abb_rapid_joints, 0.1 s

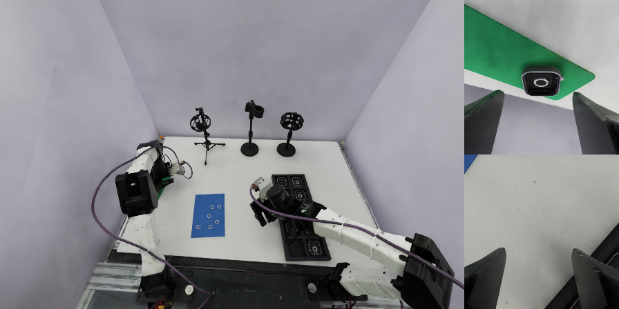R joints 45 77 50 -21 5 5, 249 -61 119, 54 44 -72, 63 -78 0, 64. L joints 11 134 115 -72 -3 78, 428 438 46, -2 6 -100, -92 -39 -1, 67. Camera -77 43 832, 66 2 -75, 0 -100 -3
T_ROB_R: MoveAbsJ [45.5,76.7,50.2,-20.7,4.7,5.3], vmax, fine, tool0;
T_ROB_R: g_MoveTo 63.5;
T_ROB_L: MoveAbsJ [11.1,134.1,115.3,-72.0,-3.4,78.2], vmax, fine, tool0;
T_ROB_L: g_MoveTo 67.5;

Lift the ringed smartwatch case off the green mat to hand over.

T_ROB_R: g_MoveTo 64.5;
T_ROB_L: MoveAbsJ [10.2,135.9,113.3,-69.1,-8.8,76.6], vmax, fine, tool0;
T_ROB_L: g_MoveTo 67.9;
